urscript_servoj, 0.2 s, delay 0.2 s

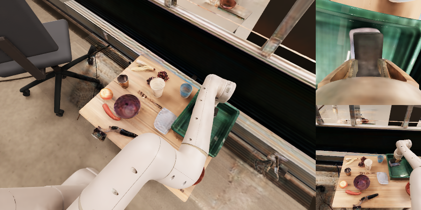R joints -4 68 44 26 -40 82 -87, 797 -225 91, 17 4 -98, 96 23 18, 53. Camera 331 -265 876, 35 29 -89, 64 -77 0
servoj([-0.0660, 1.1940, 0.7615, 0.4527, -0.6997, 1.4225, -1.5252])
rq_move(170)

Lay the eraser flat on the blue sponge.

servoj([-0.0686, 1.2212, 0.7625, 0.4569, -0.7087, 1.3940, -1.5245])
rq_move(136)
